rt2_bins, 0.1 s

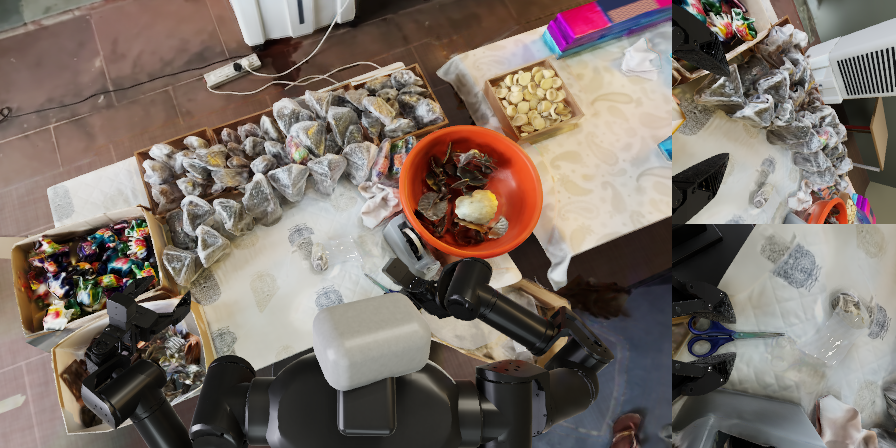R 287 -106 51, 25 31 -91, 79 -62 1, 37. L 265 446 239, 76 -28 -59, -36 -93 -2, 92. Camera 65 37 1381, 30 1 -96, 1 -100 -1

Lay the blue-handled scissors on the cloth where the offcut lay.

0 129 130 122 128 128 128 157 128 128 128 128 128 128 0
